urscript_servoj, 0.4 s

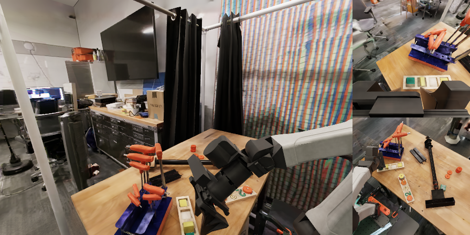R joints 33 67 49 -28 -13 -14, 240 189 92, 44 56 -70, 79 -62 0, 54. Camera 62 454 470, 69 -68 -24, -71 -71 -2
servoj([0.5724, 1.1643, 0.8511, -0.4924, -0.2316, -0.2405])
rq_move(70)

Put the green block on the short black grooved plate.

servoj([0.6037, 1.2495, 0.7930, -0.3484, -0.1999, -0.2123])
rq_move(71)
